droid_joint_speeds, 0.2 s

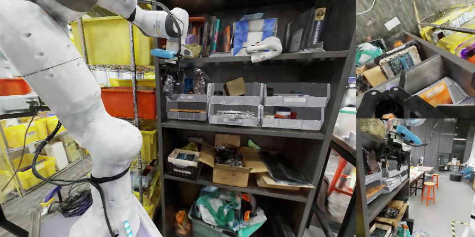R joints 10 -24 7 -119 16 96 7, 390 196 617, -8 20 -98, -12 97 21, 88. Camera -95 -414 672, 64 71 -28, 74 -67 -1

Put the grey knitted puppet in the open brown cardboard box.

[-0.11, -0.35, 0.01, -0.19, -0.27, 0.21, 0.02, 0.00]
